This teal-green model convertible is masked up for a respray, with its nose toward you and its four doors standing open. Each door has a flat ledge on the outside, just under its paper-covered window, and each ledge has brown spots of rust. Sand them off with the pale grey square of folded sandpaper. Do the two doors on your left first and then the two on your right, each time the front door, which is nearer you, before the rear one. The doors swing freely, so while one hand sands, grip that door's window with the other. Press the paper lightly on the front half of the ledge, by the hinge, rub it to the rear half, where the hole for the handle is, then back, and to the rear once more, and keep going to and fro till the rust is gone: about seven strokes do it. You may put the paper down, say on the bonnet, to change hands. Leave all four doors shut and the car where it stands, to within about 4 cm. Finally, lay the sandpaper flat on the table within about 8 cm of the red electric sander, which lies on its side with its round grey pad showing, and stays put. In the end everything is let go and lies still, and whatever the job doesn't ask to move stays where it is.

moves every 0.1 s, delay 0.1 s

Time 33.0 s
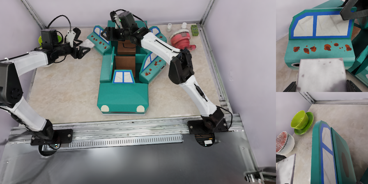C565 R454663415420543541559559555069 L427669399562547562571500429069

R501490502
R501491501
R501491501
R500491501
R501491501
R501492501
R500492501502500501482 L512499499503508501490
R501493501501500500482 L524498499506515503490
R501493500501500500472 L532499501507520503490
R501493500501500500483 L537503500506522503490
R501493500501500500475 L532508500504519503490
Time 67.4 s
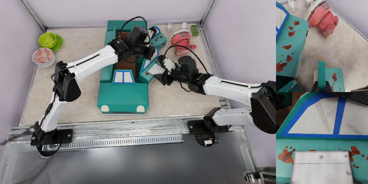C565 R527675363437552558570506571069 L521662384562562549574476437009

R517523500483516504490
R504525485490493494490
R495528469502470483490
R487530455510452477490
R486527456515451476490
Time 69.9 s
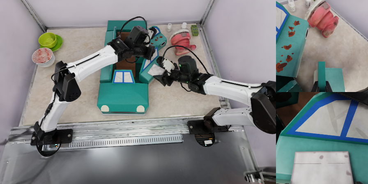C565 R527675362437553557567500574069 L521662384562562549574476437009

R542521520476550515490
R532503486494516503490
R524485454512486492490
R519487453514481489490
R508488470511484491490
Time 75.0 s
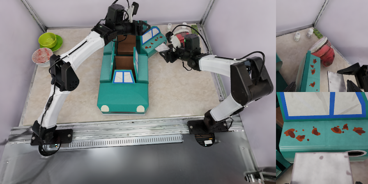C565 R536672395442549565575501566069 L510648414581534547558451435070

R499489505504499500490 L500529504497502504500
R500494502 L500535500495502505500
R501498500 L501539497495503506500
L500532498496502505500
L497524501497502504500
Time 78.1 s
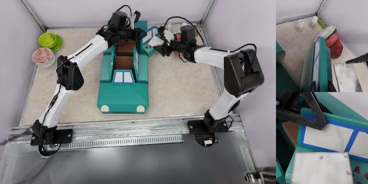C565 R525667403429543556557487581069 L510662414580542543560451436014

R490523500495496497490 L501498499499500499495
R492518497496497498490 L501499499499500499495
R492515497496497498490 L501499499499500499495
R492515497496497498490 L501499499499500499504
R492515497496497498490 L501499499
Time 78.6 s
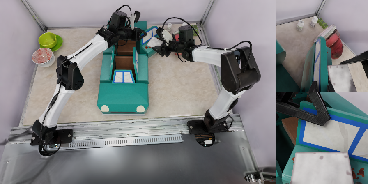C565 R525670403429544555556487582069 L510662414580542543559451436014

R493514497496497498490 L501499499
R496512497497498498490
R499506498 L501499499
hold
hold
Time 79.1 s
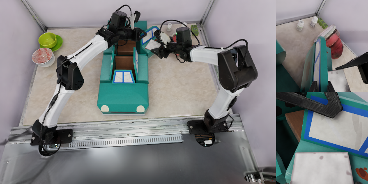C565 R523674402429547552553488584069 L510662414580542543559451436014

hold
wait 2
R510512500497505494490
R521526500494509486490 L500499499500500500500
R535527512487528492490
R546522523481546500490
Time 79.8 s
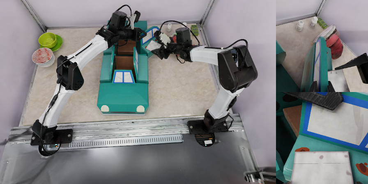C565 R524675402431551552554489583069 L510662414580542542559451436014

R556522527476561510490
R565520533474571516490
R552521523478552512490
R541523514482533506490
R529528499492506493490
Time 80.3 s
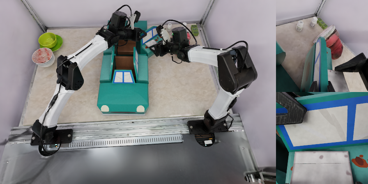C565 R523673404438551560576520562069 L510662414581541542559451436014

R517530486500485484490
R509532474510467477490
R500532464517454474490
R502527476516467477490
R504520489513481482490
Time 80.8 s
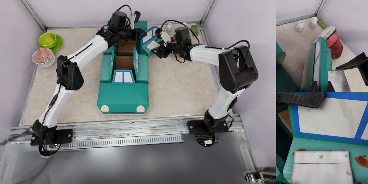C565 R525676401433554551556493582069 L510662414581541542559451435014

R518518507501509491490
R531520520491531498490
R544522526481551508490
R558523532476567515490
R552520528477560515490
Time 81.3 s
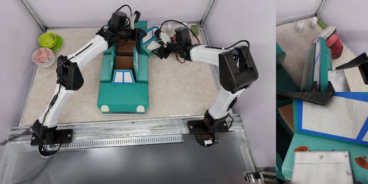C565 R524675403437554556567501574069 L510662414580541543559451436014

R549521523479551515490
R537525510486525503490
R523527497493502494490
R509530479503477484490
R496532464510458477490
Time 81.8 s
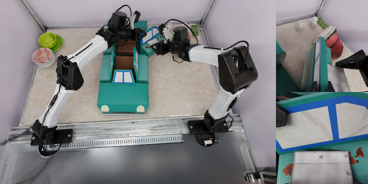C565 R526674405440553560577515563069 L510662414580542543559451436014

R493529466515457476490
R490524469517461479490
R502520489508486486490
R514518506500508492490
R531522516487534502490
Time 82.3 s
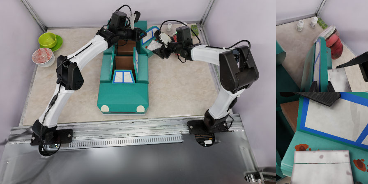C565 R525675402434553552554485583069 L510662414580542543559451436014

R545524524479553509490
R551523527476561516490
R554520527477563519490
R540521516481541513490
R525524503485518506490
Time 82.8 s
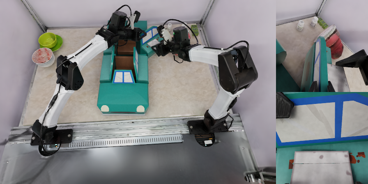C565 R527674406445553564581515557069 L510662414580542543560451436014

R508527484495489493490
R496529470502468484490
R489530461511454478490
R482528453517446477490
R490523471513466481490
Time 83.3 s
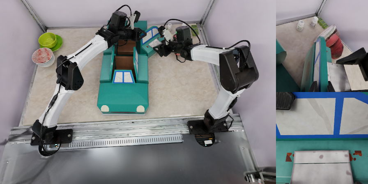C565 R527676403436555555563496577069 L510662414580542543560451436014

R500518492508488487490
R519519509495517496490
R534521520486538503490
R546522526479555512490
R557522530475568518490
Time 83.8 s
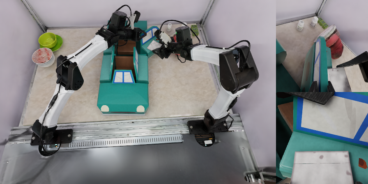C565 R526675403437555555564496577069 L510662414580542543560451436014

R555520527478563518490
R554522522480556517490
R542504488497521504490
R528487455513490492490
R524488454514485488490
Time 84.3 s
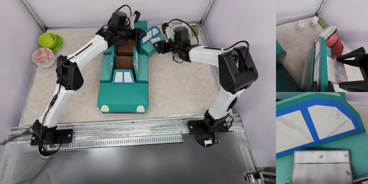C565 R533675404450552569585516550069 L510662414580542543560451436014

R514485470512487491490
R503485493509493496490
R503499497504497497490
R505501498
R506501498
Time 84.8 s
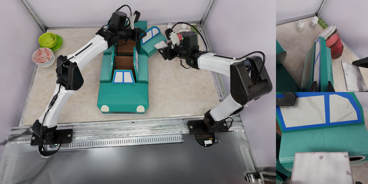C565 R535670397445550567579505561069 L510662414580542543560451436014

R506501498
R505500499
R503496500
R501493501
R501493501
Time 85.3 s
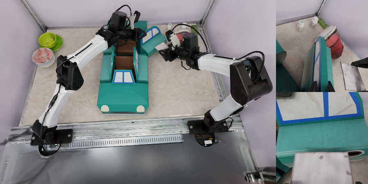C565 R536672396445551567579504561069 L510662414580542543560451436014

R501495501
R501498501
hold
R501502500
R500502500
R500502500
R500502500
R500502500
R500502500
R500502500
hold
R500502500 L486509499490489508500
L471519498481477515500
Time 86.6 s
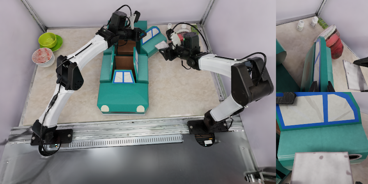C565 R536670397445549568579504561069 L510662414580543543560452437014

R527505490501514499490 L460517495475464517500
R555507480502527498490 L452514492473455517500
R571514475504531499490 L454507488475450512500
R574508483508529500490 L459500485480449507500
R566517499510525501490 L470497483487460503500
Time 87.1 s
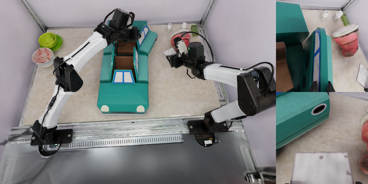C565 R553677388464551578591501542069 L500662409551566555585452479014

R559533507508521500490 L479494483494471499500
R542544515506516500490 L486496485498484499500
R528551520504511500490 L490498487500494501500
R512542521504506501490 L492497489500498502500
R503530521505503501490 L492497490500498503500
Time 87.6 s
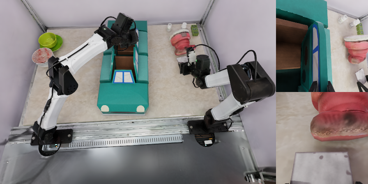C565 R570699389481554582597498524069 L497662404541568561586449499014

R500522512503502501490 L493495494499498504514
R501524504500501501490 L494494499499499504505
R501515503 L489455494505498499519
R501510502 L483418499515497494512
R501510499 L471427482516497494511
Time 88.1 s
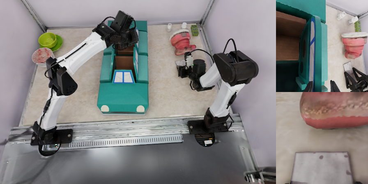C565 R570706391481552583597499523069 L497655400543569558585447501034

R501510498497501500490 L460437464516497497500
R501510498497501500517 L447465454514499504500
R501510498497501500517 L446480459514500508500
R502497494497501500514 L437496476517502518517
R502483490496501499500 L427507486520503529517
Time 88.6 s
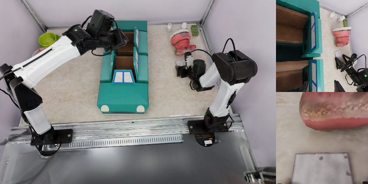C565 R570706392481551584597499523084 L480638376547566559583445495041

R503467484496501499500 L420507495523504533525
R504452481 L415504499524505534515
R505442477 L409501503524504535524
R505445472497500499500 L408500504524504535515
R505471475494500499500 L411508503520502533524
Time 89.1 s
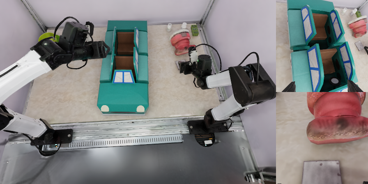C565 R571686387481549585598499522084 L454637365535565567593471479080

R504492482493500498500 L413517503515499531515
R502508491492500498500 L438518508511498525510
R501508496494500499500 L461516512508497520500
L480513515506498516500
R500495503 L485515515505497514500
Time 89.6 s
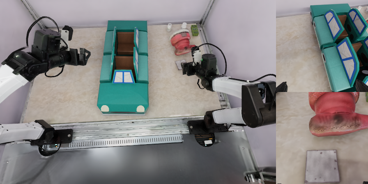C565 R573686382482556581598499522084 L436638362527563573596488475094

R499493504 L485515515504496513500
R499493504 L485515515504496513500
R500495502 L487511515504496511500
R500497501 L489506513504497508500
R500497501 L492500510504497505500
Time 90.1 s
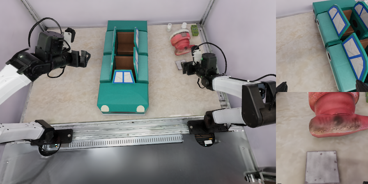C565 R572684382482555581598499522084 L433642364521565573597497475094

R500498500 L495497506503498502500
R500498501 L498497503
R500498500
R500498500
R500498500
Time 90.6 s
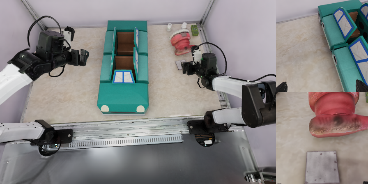C565 R572684382482555582598499522084 L432641366518563576597501477094

R500498500
R500498500
hold
R500498500
hold
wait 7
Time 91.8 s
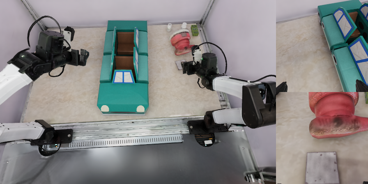C565 R572684382482555582598499522084 L432641366518563575597500477094

hold
hold
hold
hold
hold
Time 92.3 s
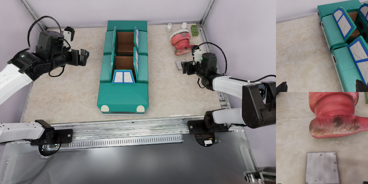C565 R572684382482555582598499522084 L432641366518563575597500477094

done
